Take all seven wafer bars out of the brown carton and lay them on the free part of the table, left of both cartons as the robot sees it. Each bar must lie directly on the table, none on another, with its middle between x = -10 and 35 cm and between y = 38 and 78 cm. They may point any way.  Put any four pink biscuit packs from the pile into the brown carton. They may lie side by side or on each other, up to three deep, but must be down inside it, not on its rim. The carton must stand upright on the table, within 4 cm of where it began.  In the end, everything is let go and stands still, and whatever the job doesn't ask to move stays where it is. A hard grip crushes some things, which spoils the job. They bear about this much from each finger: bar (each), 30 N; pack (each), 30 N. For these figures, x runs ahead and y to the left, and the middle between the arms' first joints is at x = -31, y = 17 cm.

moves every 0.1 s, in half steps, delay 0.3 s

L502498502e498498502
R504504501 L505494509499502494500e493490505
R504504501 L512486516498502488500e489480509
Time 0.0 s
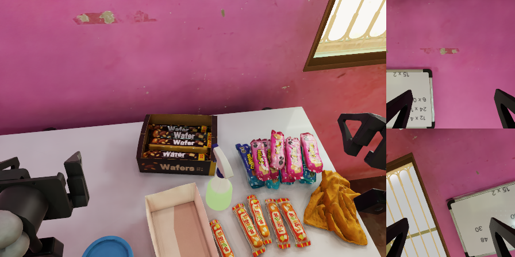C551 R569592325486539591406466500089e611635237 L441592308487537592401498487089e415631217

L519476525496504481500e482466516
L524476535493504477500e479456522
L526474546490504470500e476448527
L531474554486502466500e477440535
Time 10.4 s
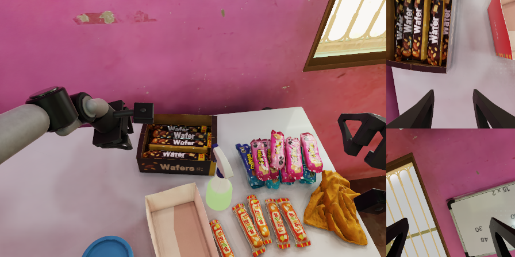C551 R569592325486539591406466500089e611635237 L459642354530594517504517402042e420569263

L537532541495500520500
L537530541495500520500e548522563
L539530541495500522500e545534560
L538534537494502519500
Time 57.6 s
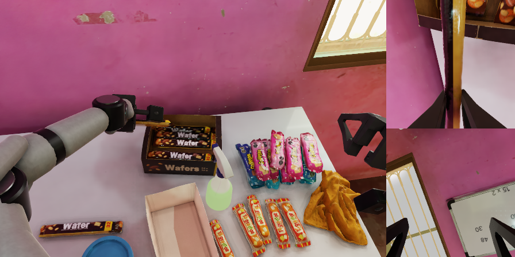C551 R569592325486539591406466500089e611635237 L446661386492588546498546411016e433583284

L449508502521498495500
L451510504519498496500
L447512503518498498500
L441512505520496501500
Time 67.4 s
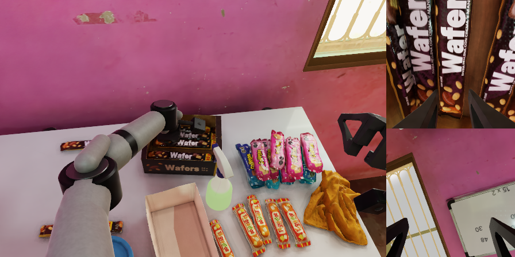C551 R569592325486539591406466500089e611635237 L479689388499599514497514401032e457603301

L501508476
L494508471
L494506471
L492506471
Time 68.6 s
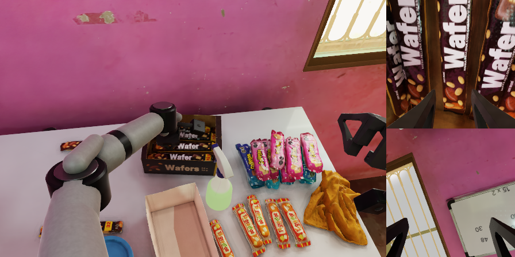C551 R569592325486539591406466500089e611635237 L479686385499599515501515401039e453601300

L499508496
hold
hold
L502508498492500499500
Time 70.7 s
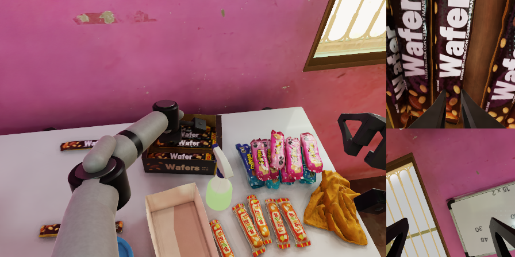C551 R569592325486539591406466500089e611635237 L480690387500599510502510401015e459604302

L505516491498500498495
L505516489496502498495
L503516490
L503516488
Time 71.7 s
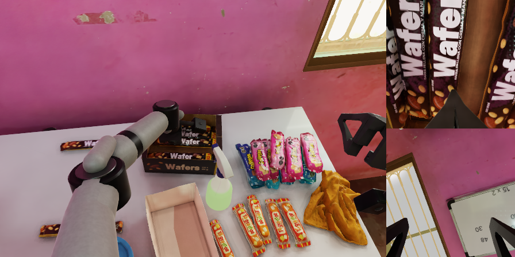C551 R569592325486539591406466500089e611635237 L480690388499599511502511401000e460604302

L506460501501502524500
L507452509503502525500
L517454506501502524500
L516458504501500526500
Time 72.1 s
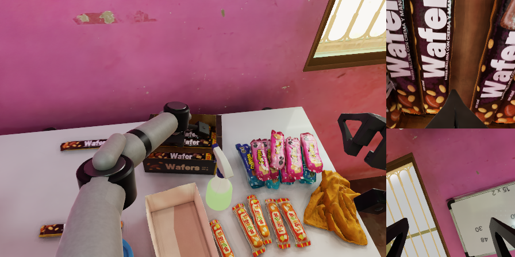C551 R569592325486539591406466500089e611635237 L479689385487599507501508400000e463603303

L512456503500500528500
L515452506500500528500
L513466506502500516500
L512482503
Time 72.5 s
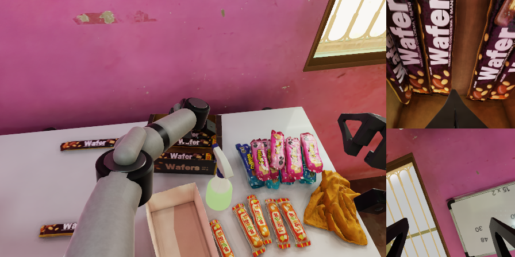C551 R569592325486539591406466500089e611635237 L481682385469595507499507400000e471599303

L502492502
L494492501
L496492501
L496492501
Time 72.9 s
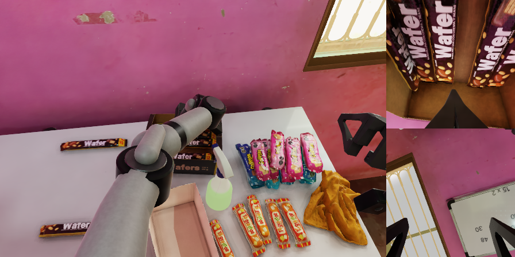C551 R569592325486539591406466500089e611635237 L484678386460591508497508400000e478598303

L500494502
hold
hold
hold
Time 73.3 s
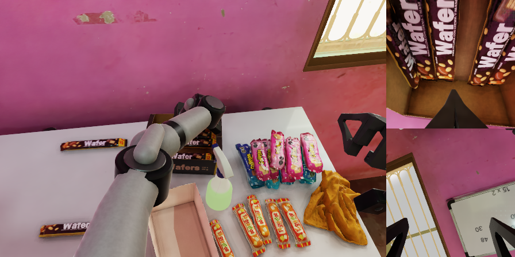C551 R569592325486539591406466500089e611635237 L483677386460591508498508400000e477598303

L502500500500500500540
L500500500500500500540
L500500500500500500530
L500500500500500500510
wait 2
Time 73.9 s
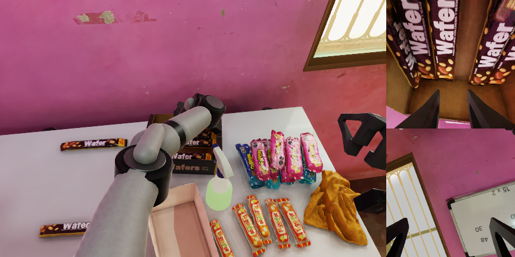C551 R569592325486539591406466500089e611635237 L483677386460591509497508400034e477598303

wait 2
L500488502499500494495
L501476504498500486495
L499454510497500475495
L496438514498500467500
L494430515498498466500
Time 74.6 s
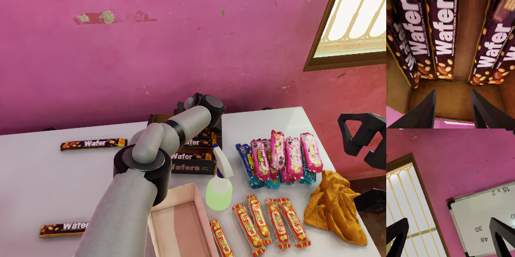C551 R569592325486539591406466500089e611635237 L484676386462592508498508400036e476597303

L494430515498498466500
L497456510498500469500
L499478508499500476500
L500502502500502488500
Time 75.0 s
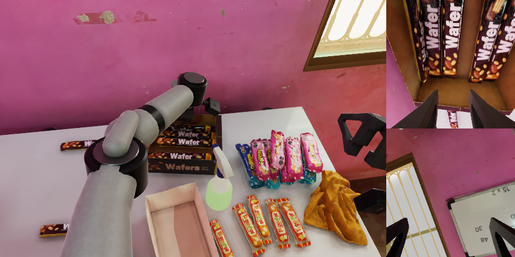C551 R569592325486539591406466500089e611635237 L485664388484598506501506400033e468590302

L502516500
L504522499
L504522501
L500520502
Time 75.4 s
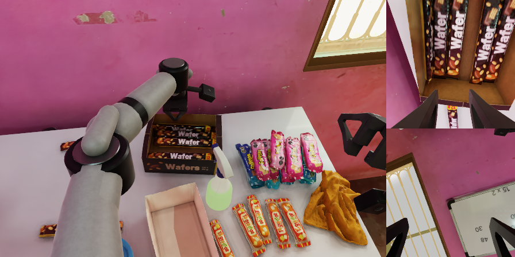C551 R569592325486539591406466500089e611635237 L484659390497600505502505400033e464588301

L500516502
L502510502
L502506502
L500504502
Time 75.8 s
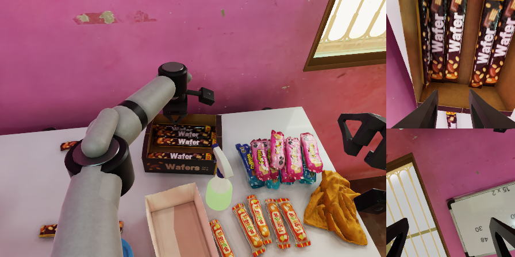C551 R569592325486539591406466500089e611635237 L484662389498600505502505400033e463590301

L499504504
L499504504
L500504502
hold
hold
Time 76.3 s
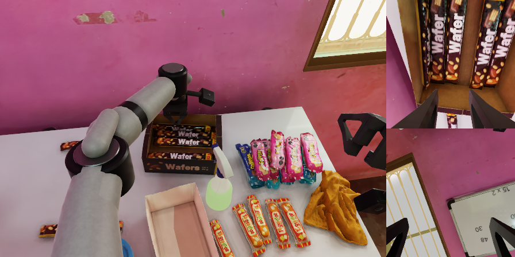C551 R569592325486539591406466500089e611635237 L484663389498600505502505400033e463590302

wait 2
L498512498
L497524496502500498500
L495542493504500497500
L493556489504502497500
L483562488504500499500
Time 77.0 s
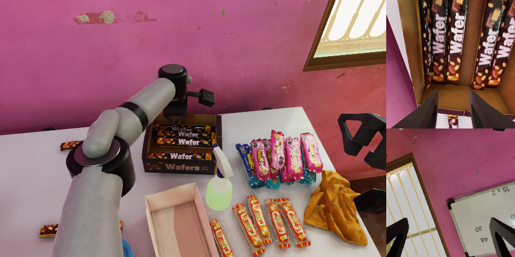C551 R569592325486539591406466500089e611635237 L484664390498600506501506400033e463591302

L484562486506498499500
L490562487506498499500
L491562489504500499500
L493562495
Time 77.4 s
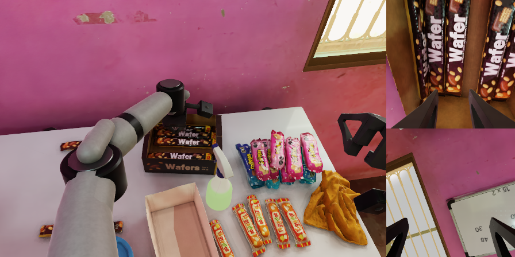C551 R569592325486539591406466500089e611635237 L484674389499599511499511401033e460595301

L494560501
L494548501
L508532499
L509514493
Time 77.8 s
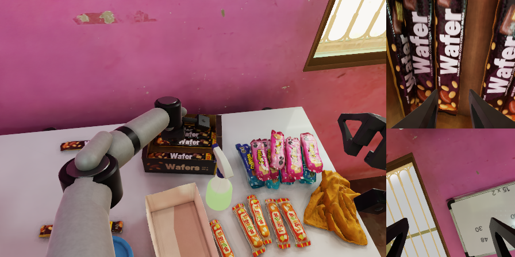C551 R569592325486539591406466500089e611635237 L481686388499599514499514401033e457601301

L502514482
L499510474
L498510467
L496510467
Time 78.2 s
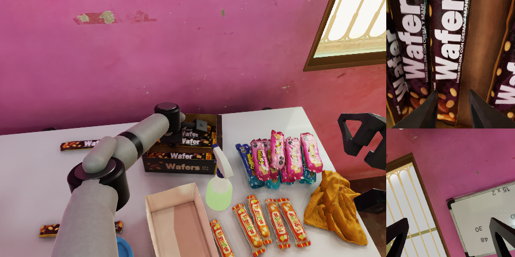C551 R569592325486539591406466500089e611635237 L481691389499599516499516401033e459604302

L494510469
L495492477
L496474483
L500462502496492499507
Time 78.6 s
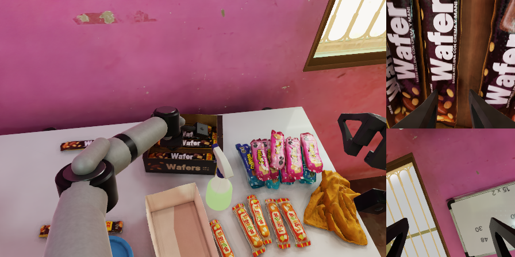C551 R569592325486539591406466500089e611635237 L481691385500599516498516401033e455603301

L505456521500488500507
L502480516500490500505
L507500505
L502512498
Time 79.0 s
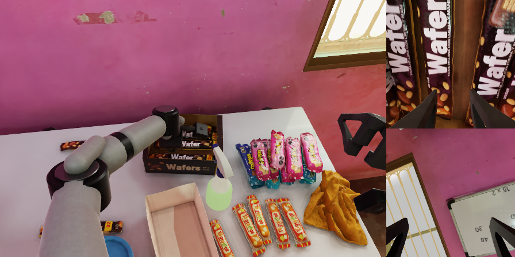C551 R569592325486539591406466500089e611635237 L480687384500599514501514401037e453601300

L496510498
L498504500
hold
hold
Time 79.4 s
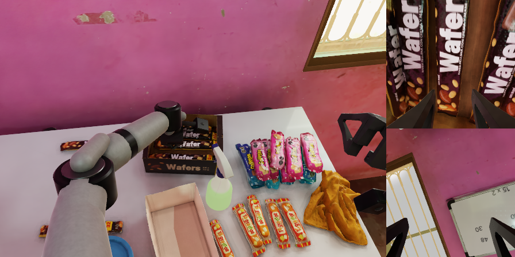C551 R569592325486539591406466500089e611635237 L481687385499599514504514401039e455601301

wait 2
L501506504498504500500
L505512511498512500500
L505528509498510500500
L508538503
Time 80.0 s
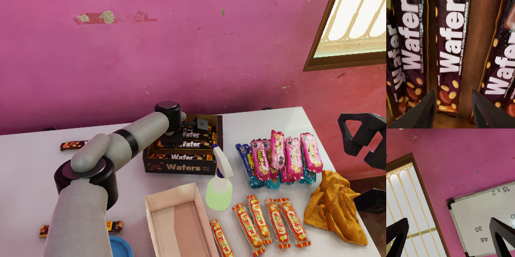C551 R569592325486539591406466500089e611635237 L481687386499599514504514401039e456601301

L508530499498502498495
L506512499500502498495
L502498502502500500493
L502496502502500500493
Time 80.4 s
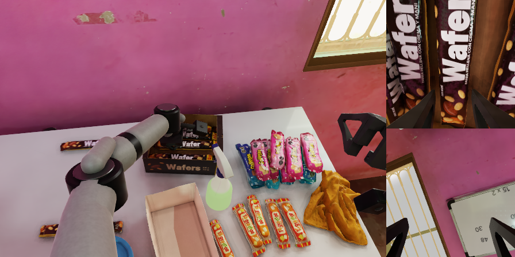C551 R569592325486539591406466500089e611635237 L481692387500599513499513401039e458604302

L500496502502500500493
L500498502502500500493
L502498502500500500495
L504498501500500500495
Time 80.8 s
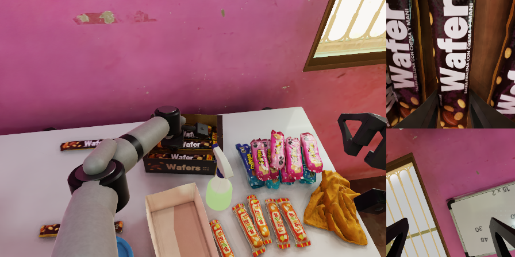C551 R569592325486539591406466500089e611635237 L482693387500599513499513401032e459605302

L494494499499500494507
L490488501500500488500
L488482500501500480500
L482482502501500478500
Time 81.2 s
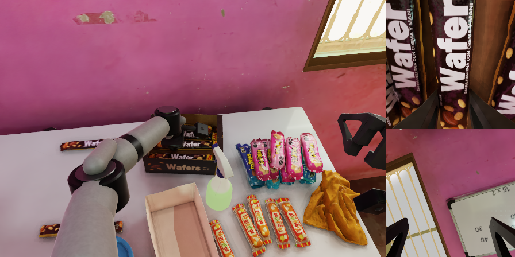C551 R569592325486539591406466500089e611635237 L482693387501599513499513401031e458605302

L485482504501500476500
L492486501499500476500
L498488498499500474500
L497492496497500473500
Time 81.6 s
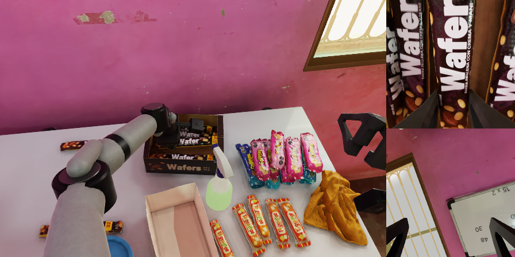C551 R569592325486539591406466500089e611635237 L481690387513598514500514401031e453605300

L490490497498500471500
L488488497498500471500
L487496494498498484500
L489506495497498496500
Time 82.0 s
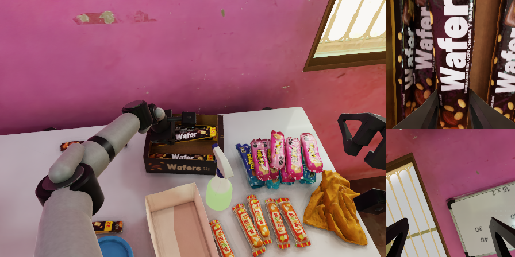C551 R569592325486539591406466500089e611635237 L481686388531594514502514401031e448605299

L497506496
L499504496
L497506496
L499506496
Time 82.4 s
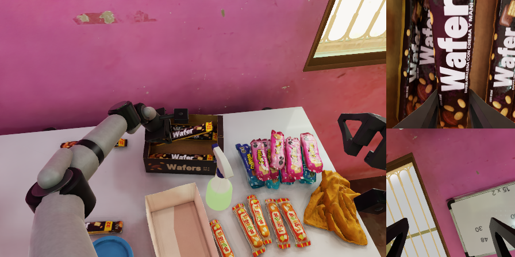C551 R569592325486539591406466500089e611635237 L479684388540591514505514401031e445606297

L498504498
L496504498
L498504498
L498504498
hold
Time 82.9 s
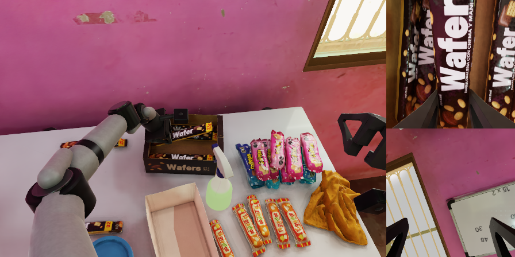C551 R569592325486539591406466500089e611635237 L479684388540591514504513401031e444606297

L512484498
L527466495
L543434493507500509500
L546406500514498518500
L531400506521498525500
L513412506521496529500
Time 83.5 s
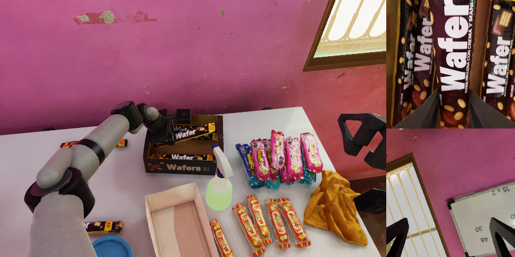C551 R569592325486539591406466500089e611635237 L482683386540591512505511401032e444604297

L485442492513496524500
L472462482506496515500
L455482474501496508500
L445492471499496508500
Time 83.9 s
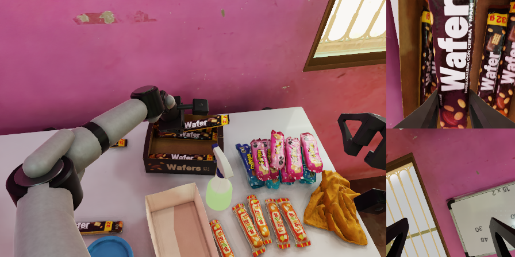C551 R569592325486539591406466500089e611635237 L488667385525594522504521402032e443593295

L445494469499498506500
L447492469497498506500
L449492469
L452492468498500504500
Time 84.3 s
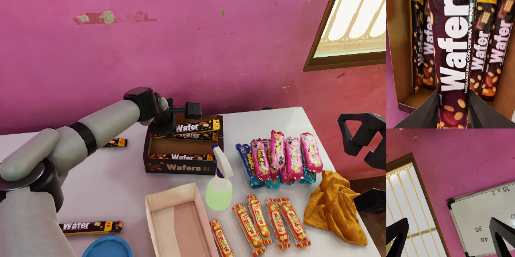C551 R569592325486539591406466500089e611635237 L479666379518596521504521402032e439588291

L454492466496500503500
L454492468495500505500
L454492466495500505500
L454494464
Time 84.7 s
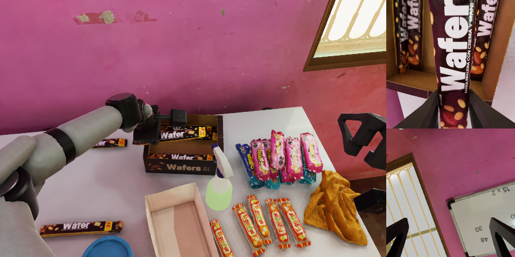C551 R569592325486539591406466500089e611635237 L469667373515597519505518402032e433585285

L452494466498500504500
L450494465495500505500
L454494466495500505500
L458494466496502503500
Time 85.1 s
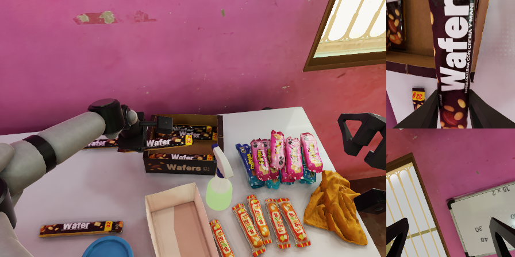C551 R569592325486539591406466500089e611635237 L459667366512598515506515401032e429583280

L454494466496502503500
L450494465497500506500
L452494466497500506500
L454494466495500505500
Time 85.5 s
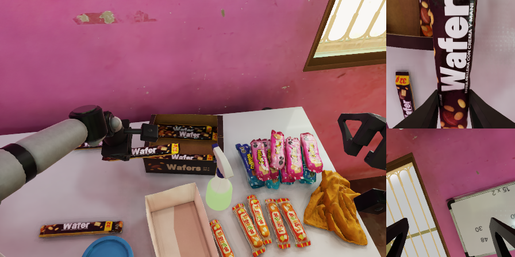C551 R569592325486539591406466500089e611635237 L449668360510599511506510401032e426580275

L454494466496500503500
L454494466498500504500
L454496466495502505500
L454496466495502505500
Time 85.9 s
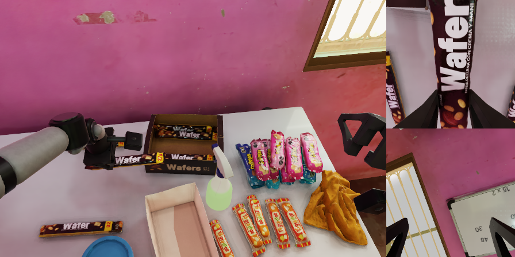C551 R569592325486539591406466500089e611635237 L439668353506600507507507400032e423578269

L456496468498500504500
L450498467497498506500
L454504466495500505500
L462510469
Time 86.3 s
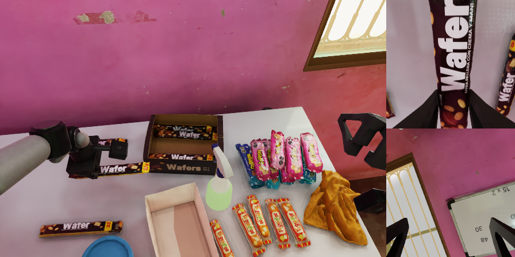C551 R569592325486539591406466500089e611635237 L430669346504600503507503400032e421577264

L465518471
L461524471500498502500
L465536471
L469540472
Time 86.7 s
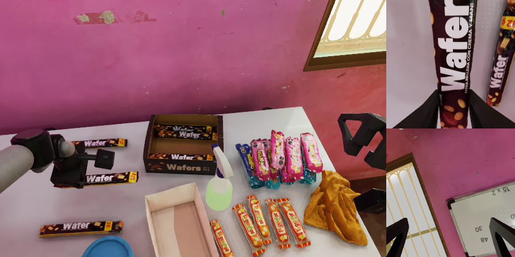C551 R569592325486539591406466500089e611635237 L422671340502600501507501400032e419577260

L473544472
L475544475
L482526486
L489524491
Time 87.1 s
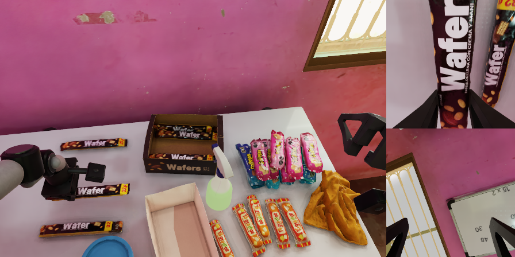C551 R569592325486539591406466500089e611635237 L416678334501600500508500400032e418579258

L491524495
L489526493
L493520493
L498514500
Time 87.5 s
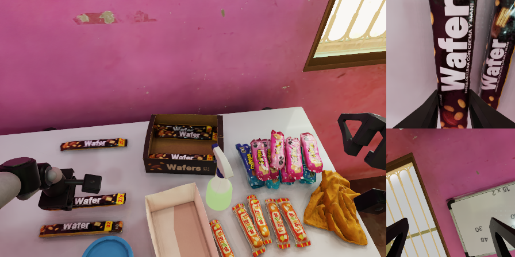C551 R569592325486539591406466500089e611635237 L412685331501600500508500400032e417581258

L499512504
L499514504
L501514504
L503512506
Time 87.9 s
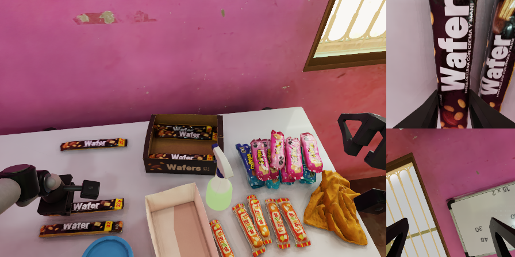C551 R569592325486539591406466500089e611635237 L411689329501600500509500400032e416583259

L503510506
L501504506
L503500506
L503496508
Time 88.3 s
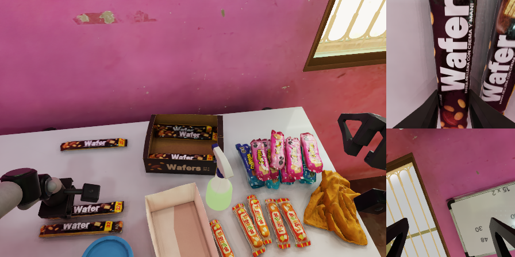C551 R569592325486539591406466500089e611635237 L410692328501600499509499400032e416584260

L503496508
L503496506
L501496506
L501496506
L501498504
hold
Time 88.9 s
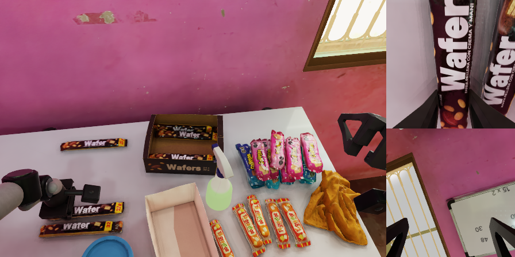C551 R569592325486539591406466500089e611635237 L410693328501600499509499400032e416585260

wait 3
L500500500500500502515
L500498500500500502515
L502496502500500500511
L500496500
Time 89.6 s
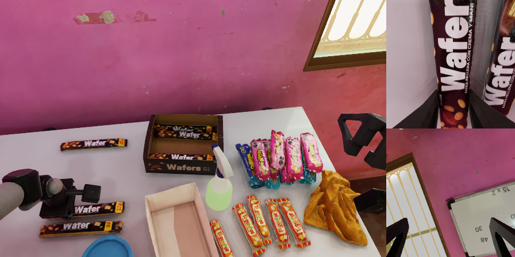C551 R569592325486539591406466500089e611635237 L410693329501600500508500400034e416585260

L500474498
L500452498
L518424514500502500500
L531412524502502500500
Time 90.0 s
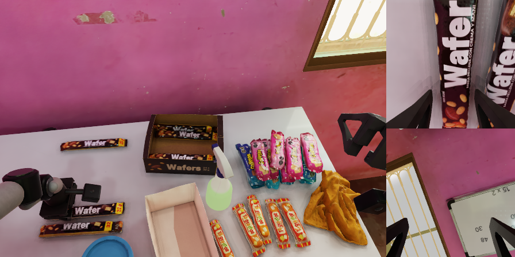C551 R569592325486539591406466500089e611635237 L411692329500600500508500400046e416584260

L553416543504504501500
L566424553504506501500
L562442550
L569456547502506498500
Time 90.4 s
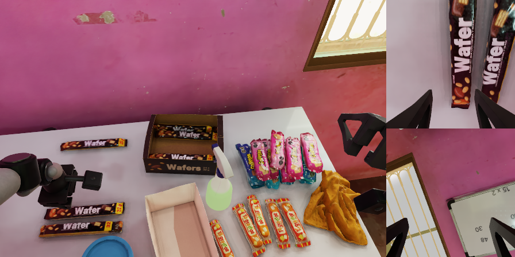C551 R569592325486539591406466500089e611635237 L415679333500600501506501400046e417579258

L547476528
L541484525
L546488532498502500500
L555488541
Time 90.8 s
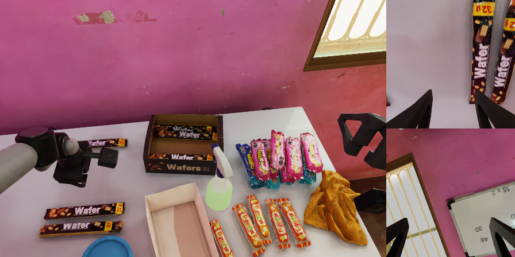C551 R569592325486539591406466500089e611635237 L425668343499600504503504400046e420575261

L552490539500502498500
L544494534
L544494536500500500500
L548498536
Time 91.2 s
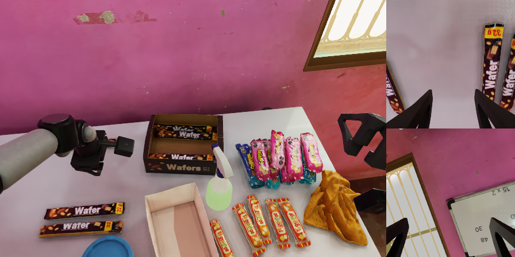C551 R569592325486539591406466500089e611635237 L435665350500600505500505400046e423576267

L550498535
L546498534498500500500
L546496534
L546498534498502500500
